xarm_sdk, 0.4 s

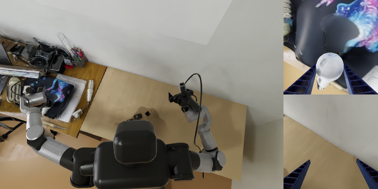R 440 -312 197, 79 22 -58, 27 -96 0, 103. L 416 639 103, 23 25 -94, 5 -97 -24, 58. Camera 14 -45 1299, 35 -2 -94, -6 -100 0
right.set_servo_cartesian([439.9, -312.2, 197.3, 179.5, -54.9, 16.3])
right.set_gripper_position(850)
left.set_servo_cartesian([416.4, 638.7, 103.2, -165.4, -13.6, -0.8])
left.set_gripper_position(479)

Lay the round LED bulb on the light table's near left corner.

left.set_servo_cartesian([418.3, 637.3, 129.7, -165.5, -14.0, -1.0])
left.set_gripper_position(404)
